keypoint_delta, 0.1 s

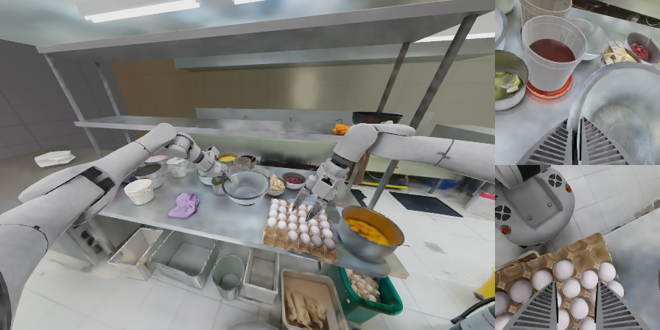R 213 425 405, -32 95 5, -74 -28 61, 51. L -104 433 655, 45 78 44, 88 -32 -34, 8. Base. Camera 631, 0 46 89, 100 0 0

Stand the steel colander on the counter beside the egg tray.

R477525488536500517530514497 L459528507490506500504501495 B500500500
